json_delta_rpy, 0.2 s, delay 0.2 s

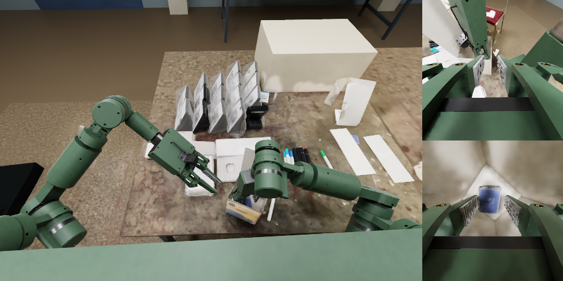R 366 -139 59, 1 -1 -100, 18 -98 1, 51. L 367 -14 211, -33 -66 -67, -90 43 1, 26. Base. Head -2 54. Camera 115 1 789, 59 -2 -81, -5 -100 -1

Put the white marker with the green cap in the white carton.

{"right": {"position": {"x": -0.3, "y": 0.4, "z": 12.0}, "grip": 0.58}}
